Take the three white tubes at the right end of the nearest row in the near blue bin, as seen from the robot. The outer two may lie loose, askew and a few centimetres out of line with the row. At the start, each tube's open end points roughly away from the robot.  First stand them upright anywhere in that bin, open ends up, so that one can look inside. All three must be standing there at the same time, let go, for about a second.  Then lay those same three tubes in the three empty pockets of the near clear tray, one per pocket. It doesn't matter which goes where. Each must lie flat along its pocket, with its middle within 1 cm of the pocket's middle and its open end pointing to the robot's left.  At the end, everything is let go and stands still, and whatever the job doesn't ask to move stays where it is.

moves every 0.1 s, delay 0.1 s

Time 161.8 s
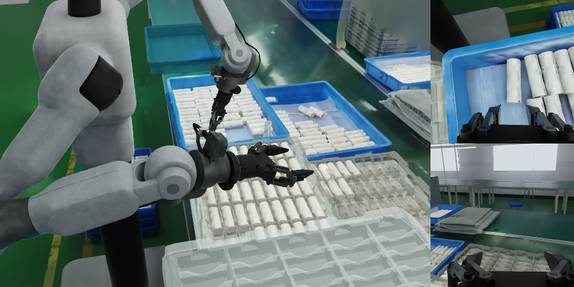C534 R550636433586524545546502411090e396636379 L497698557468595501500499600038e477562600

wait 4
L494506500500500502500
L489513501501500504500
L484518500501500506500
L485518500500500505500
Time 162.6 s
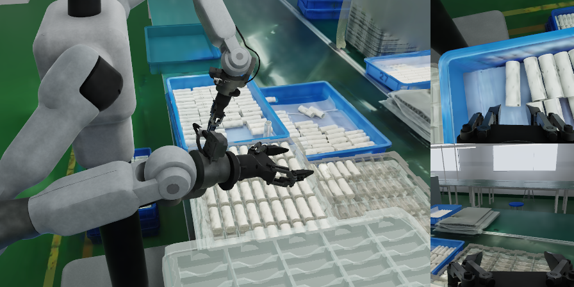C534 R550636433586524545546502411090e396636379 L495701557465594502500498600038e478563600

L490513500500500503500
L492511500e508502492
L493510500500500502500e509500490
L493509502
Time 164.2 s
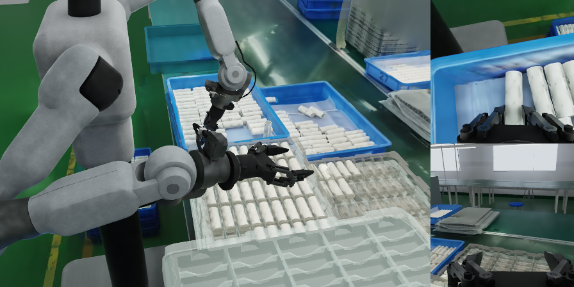C534 R550636433586524545546502411090e396636379 L488711557460592502500498600025e485567593

L500500500500500500493
L500500500500500500493
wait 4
L502490500499501496490
L505480500498502492490
L507471498497502488490
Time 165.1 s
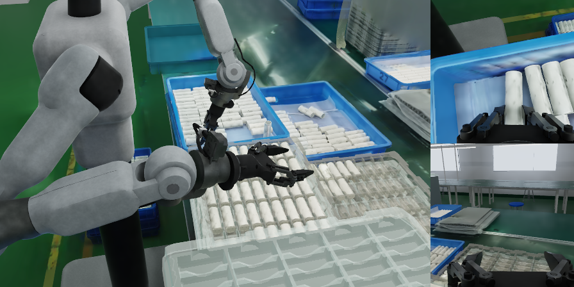C534 R550636433586524545546502411090e396636379 L489709558464593501501499600025e482564595

L508468497497503486490e470466515
L510472497496504485490e469471515
L512479498496504484490
L515487499496503484490
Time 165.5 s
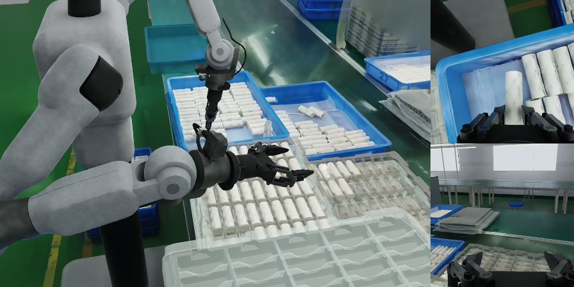C534 R550636433586524545546502411090e396636379 L495698558485599499506502600025e471553602

L518493497496504483490
L519496498496504483490
L517496498495503484490
L519496498495503484490
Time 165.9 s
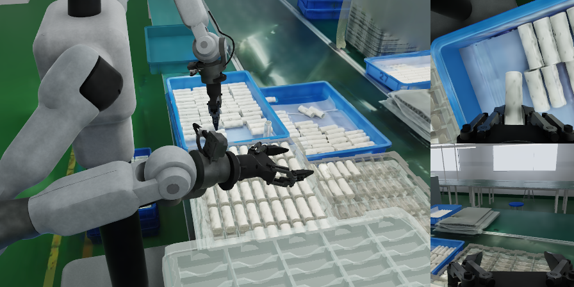C534 R550636433586524545546502411090e396636379 L504694558511599493512505599025e460553610

L519496498496503483490
L519497499496503483490
L518497498496504484490
L518498499496504484490
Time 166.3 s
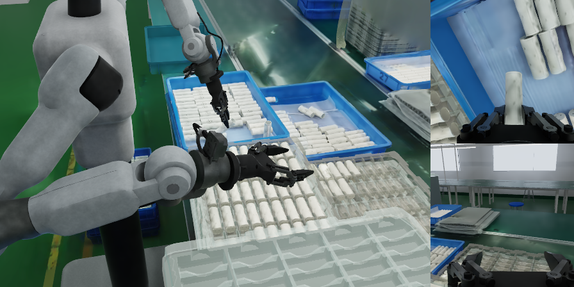C534 R550636433586524545546502411090e396636379 L515692558536592487519507598025e452557616

L518499499496503484490
L517500499496503485490
L518500500496503484490
L520499502496503483490
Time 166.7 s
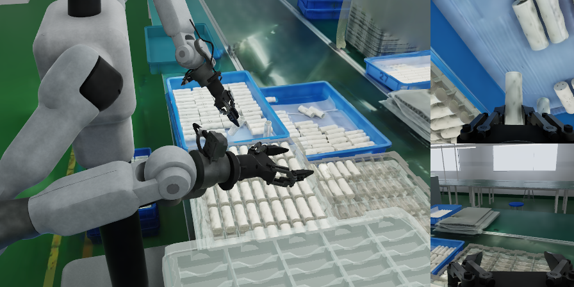C534 R550636433586524545546502411090e396636379 L524690557557579479527506596025e449564620

L519500502496503484490
L520501502496503484490
L520502502496503484490
L516509503497502485490e499536506
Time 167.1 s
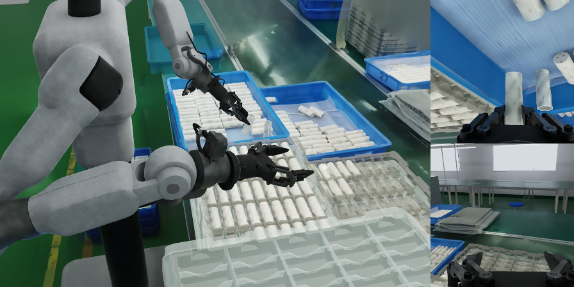C534 R550636433586524545546502411090e396636379 L533688557574560471533504594025e449573623

L513515503497502486490e498542506
L506519504498501491490
L503519504499501494490
L501515500499501496490e494526503
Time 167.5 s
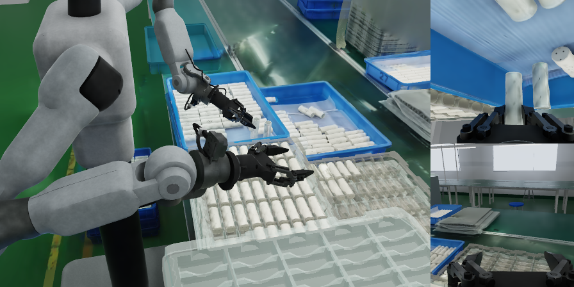C534 R550636433586524545546502411090e396636379 L538693558583545467537502593025e449586624

L500513501500500497490e487525505
L500509503
L501508501
L500507500499500499490e493512502
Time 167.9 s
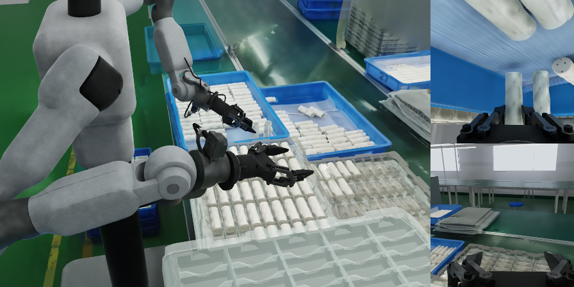C534 R550636433586524545546502411090e396636379 L538698558584542466537501593025e448594625

L500506499e491514502
L499507502
L500505500
L499505499
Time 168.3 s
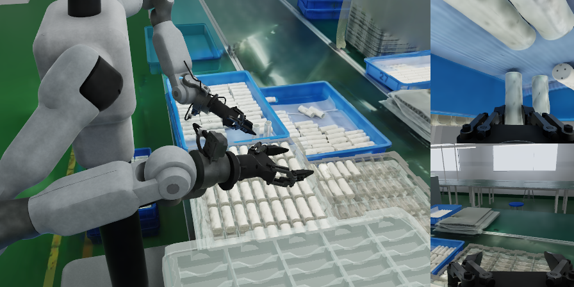C534 R550636433586524545546502411090e396636379 L538700558585541466537501593025e446597625

L499503499
Le496504501
Le496504501
hold
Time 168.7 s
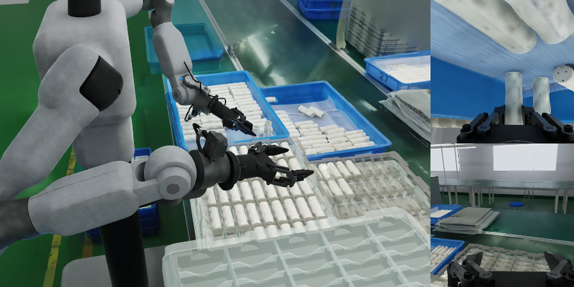C534 R550636433586524545546502411090e396636379 L538700558585540466537501593025e446598625

hold
hold
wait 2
L500501499500501499516
L500500500500500499516
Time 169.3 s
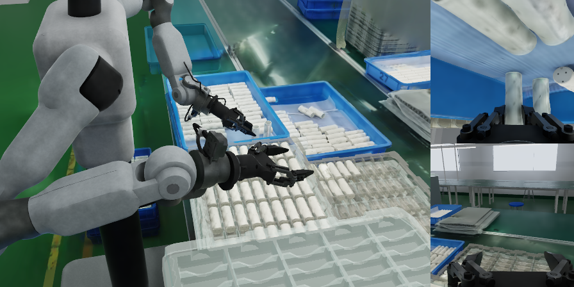C534 R550636433586524545546502411090e396636379 L538701558585540465537501593026e446599625

L500500500500500500512
hold
hold
hold
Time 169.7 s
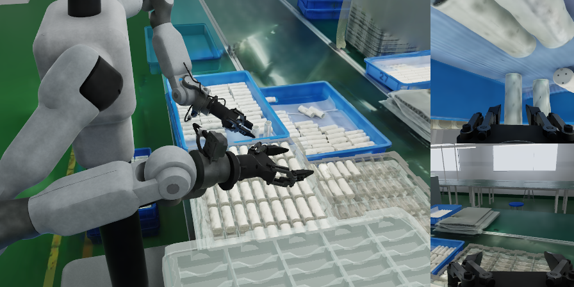C534 R550636433586524545546502411090e396636379 L538701558585540465538501593039e445598625

hold
L494497503501499503500
L487494506501498506500
L481493507501497510500
L478494506501496513500
L480493503501495515500
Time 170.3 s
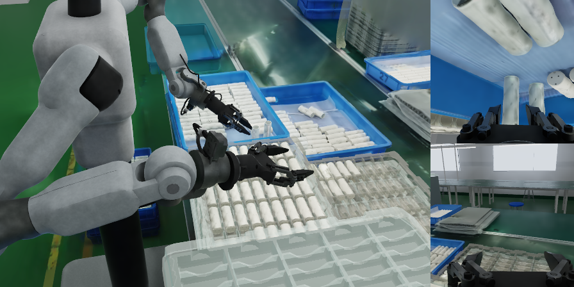C534 R550636433586524545546502411090e396636379 L533699561581551469534503594039e439594628

L481495501501495516500
L484496500501495516500
L484498502502495517500
L484497502502495517500
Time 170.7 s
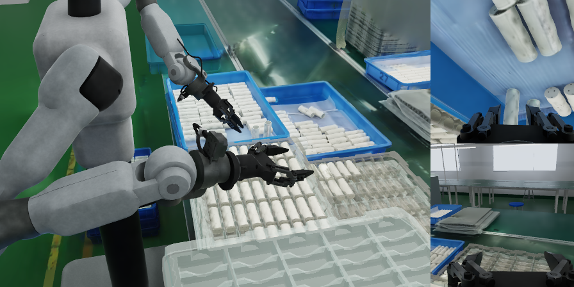C534 R550636433586524545546502411090e396636379 L524699563567570477525508597039e431587629

L486496502502495517500
L486497502502495517500
L487497502502495516500
L486497502502495516500
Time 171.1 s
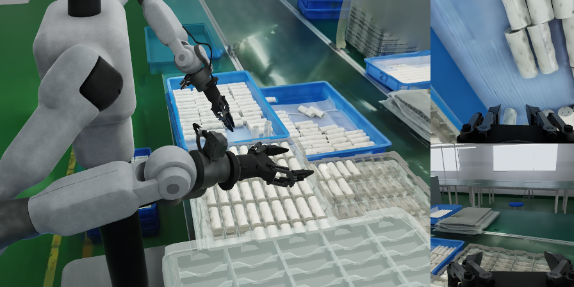C534 R550636433586524545546502411090e396636379 L517699564548586484514511598039e432583629

L486498503502495517500
L487498504503495517494
L488498506503495517494
L488499506503495517495
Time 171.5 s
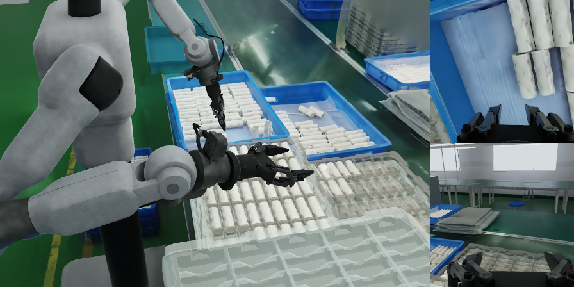C534 R550636433586524545546502411090e396636379 L509699564524596489503511599036e439578627

L489499507503494516500
L488499507503494517500
L488499507503495517500
L496500506502497509500e521485488
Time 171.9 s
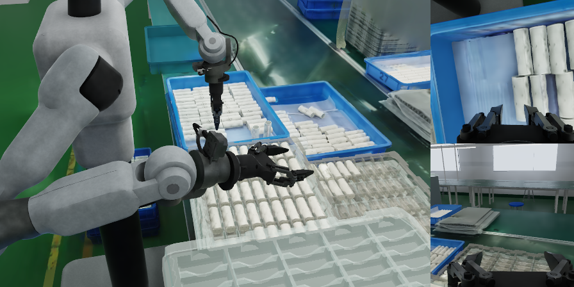C534 R550636433586524545546502411090e396636379 L502698565498600493493507599033e449573623

L496500506502497508500e520485487
L490501506502496511500
L493500507503497510500
L497501506502498506500
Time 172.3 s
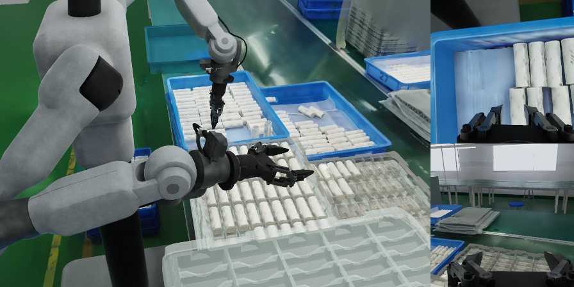C534 R550636433586524545546502411090e396636379 L499698566484599494487504599033e457569618

L497501504501499505500
L494501503501498506500e514490488
L494502503502498506500e517489486
L496500505502498506500
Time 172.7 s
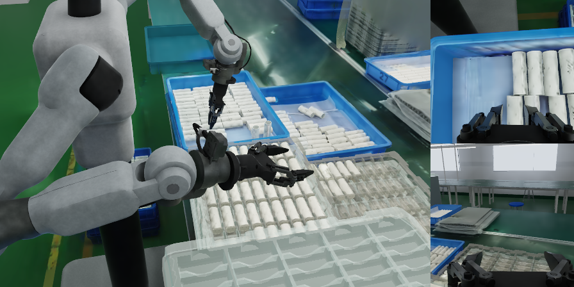C534 R550636433586524545546502411090e396636379 L497698567476597495484501599033e462566614

L498501505501499504500
L499501504501499503500
L495501503501499505500
L497502503501499503500e508495492
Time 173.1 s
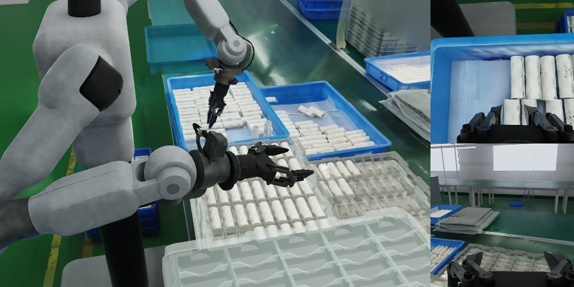C534 R550636433586524545546502411090e396636379 L496698568470595495483499598033e465565612

L499502503e505496495
L500500502
hold
hold
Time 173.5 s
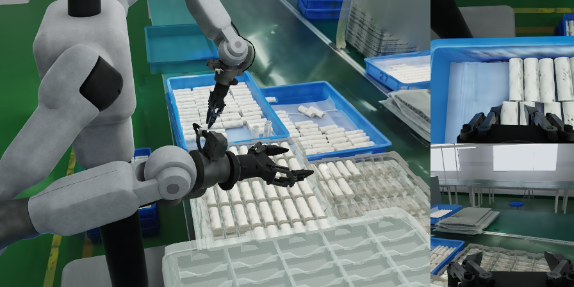C534 R550636433586524545546502411090e396636379 L495698568469595496482498598033e467564610

hold
L493508500500500503500
L486516498499501506500
L483520498499500507500
L486517499499500505500
L491512499499500503500
